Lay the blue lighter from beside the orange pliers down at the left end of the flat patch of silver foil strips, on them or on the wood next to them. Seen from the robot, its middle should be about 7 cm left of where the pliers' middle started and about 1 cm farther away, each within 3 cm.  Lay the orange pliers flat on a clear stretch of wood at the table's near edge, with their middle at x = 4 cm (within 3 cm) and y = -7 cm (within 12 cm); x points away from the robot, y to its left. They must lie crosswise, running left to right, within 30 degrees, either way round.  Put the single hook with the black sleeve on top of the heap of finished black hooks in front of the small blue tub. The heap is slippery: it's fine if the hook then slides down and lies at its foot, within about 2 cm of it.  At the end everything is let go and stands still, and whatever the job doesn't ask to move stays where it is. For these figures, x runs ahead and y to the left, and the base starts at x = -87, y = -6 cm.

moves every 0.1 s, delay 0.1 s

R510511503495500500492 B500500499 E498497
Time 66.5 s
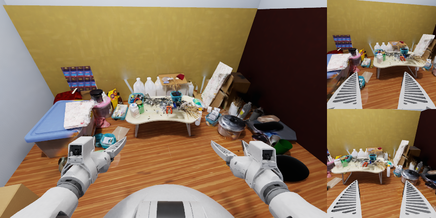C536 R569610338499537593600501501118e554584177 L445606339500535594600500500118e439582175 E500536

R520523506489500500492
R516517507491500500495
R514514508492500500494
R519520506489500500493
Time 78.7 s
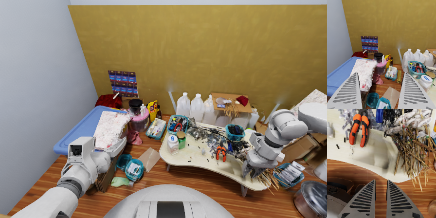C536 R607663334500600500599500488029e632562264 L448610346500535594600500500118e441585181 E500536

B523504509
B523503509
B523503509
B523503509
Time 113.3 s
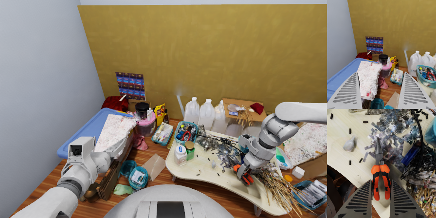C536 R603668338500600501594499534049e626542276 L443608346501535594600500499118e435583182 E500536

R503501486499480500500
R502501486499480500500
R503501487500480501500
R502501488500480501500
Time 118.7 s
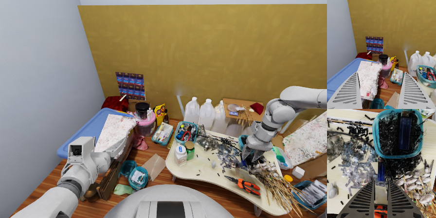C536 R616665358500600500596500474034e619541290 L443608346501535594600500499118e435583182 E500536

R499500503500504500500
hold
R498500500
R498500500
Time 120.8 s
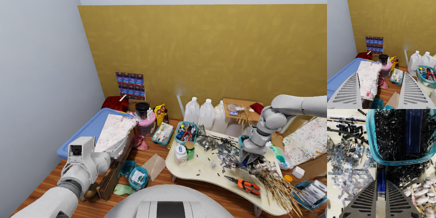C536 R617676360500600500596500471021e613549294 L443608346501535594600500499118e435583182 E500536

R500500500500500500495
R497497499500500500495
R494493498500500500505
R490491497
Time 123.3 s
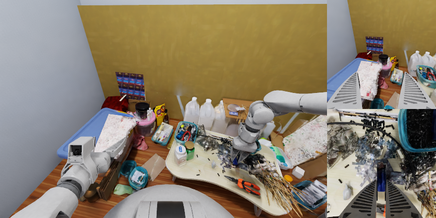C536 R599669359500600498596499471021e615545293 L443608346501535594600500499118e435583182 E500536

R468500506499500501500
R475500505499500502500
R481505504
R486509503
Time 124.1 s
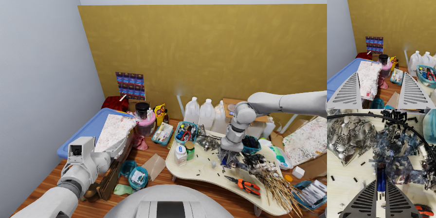C536 R587673360500600496596499472021e609548298 L443608346501535594600500499118e435583182 E500536

R493504503
R494505503
R495506502
R496505502
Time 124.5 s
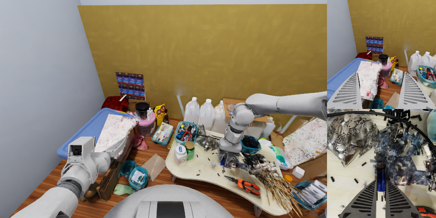C536 R586675361499600495596500472021e608549299 L443608346501535594600500499118e435583182 E500536

R497503503500500500516
R497501503500500500516
R496500502500500501511
R496499501
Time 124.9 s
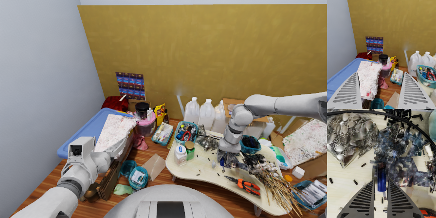C536 R586676361500600495596499472034e607550300 L443608346501535594600500499118e435583182 E500536

R496499501
R495499501
R496499501
R497500501
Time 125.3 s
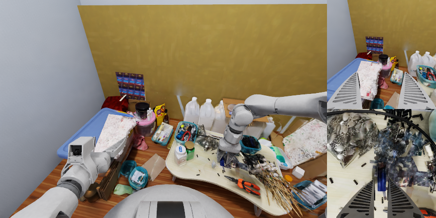C536 R585676361499600495596499472034e607550300 L443608346501535594600500499118e435583182 E500536

R498500501
hold
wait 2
R500484499
R500468498
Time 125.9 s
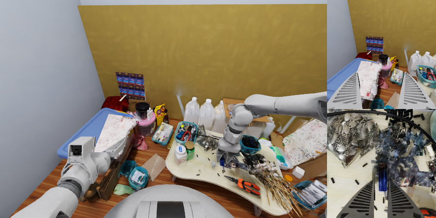C536 R584675361498600495596500472034e608549299 L443608346501535594600500499118e435583182 E500536

R502456496500500500513
R503454492500500499513
R504453487501500499521
R504453486501501500515
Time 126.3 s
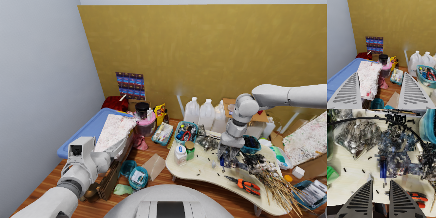C536 R583660357498600494596500472048e614542296 L443608346501535594600500499118e435583182 E500536

R504471493501501500509
R505489500
R504499500
R505500500
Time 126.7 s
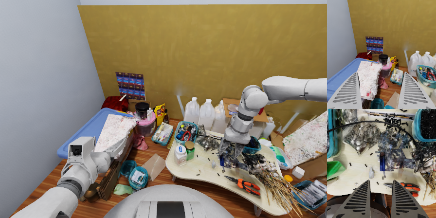C536 R583650354497600495596501472059e618537291 L443608346501535594600500499118e435583182 E500536

R504500500
R504500500
R503500500
R502500500
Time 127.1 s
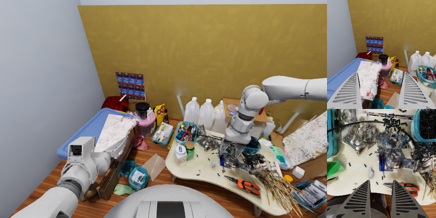C536 R584650354498600495596501472059e618536291 L443608346501535594600500499118e435583182 E500536

hold
hold
hold
hold
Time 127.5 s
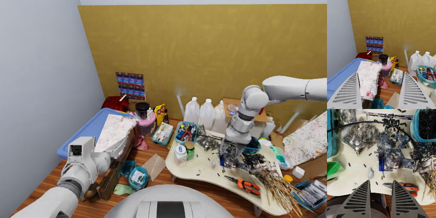C536 R584650354498600495596500472059e618536291 L443608346501535594600500499118e435583182 E500536

hold
hold
hold
hold
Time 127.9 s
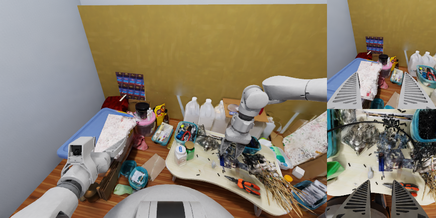C536 R584650354498600495596500472059e618536291 L443608346501535594600500499118e435583182 E500536

hold
hold
hold
hold
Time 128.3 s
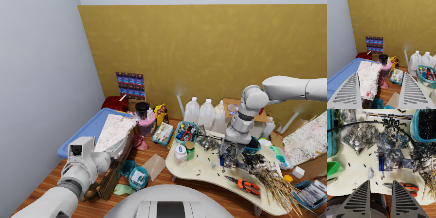C536 R584650354498600495596500472059e618536291 L443608346501535594600500499118e435583182 E500536

done
